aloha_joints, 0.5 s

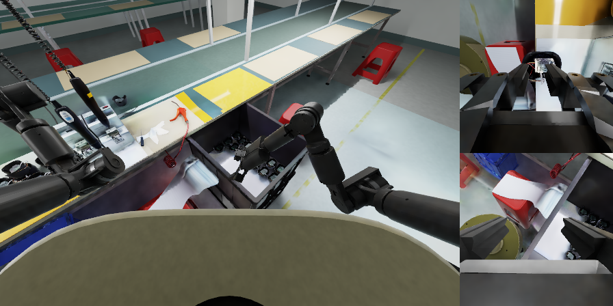R joints -54 92 61 -100 39 105 -29, 448 -14 123, 12 49 -86, 97 -23 1, 78. L joints -136 -91 59 -91 29 128 -91, 451 603 98, 0 0 -100, 74 67 0, 27. Torso joints 75. Base. Camera 117 0 686, 59 0 -81, 0 -100 0
[-2.379, -1.585, 1.029, -1.586, 0.508, 2.242, -1.588, 0.35, -0.938, 1.599, 1.065, -1.740, 0.685, 1.838, -0.507, 1.00, 0.075, 0.000, 0.000, 0.000]

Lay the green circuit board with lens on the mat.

[-2.380, -1.602, 1.001, -1.557, 0.532, 2.204, -1.568, 0.22, -0.938, 1.599, 1.065, -1.740, 0.685, 1.838, -0.507, 1.00, 0.075, 0.000, 0.000, 0.000]
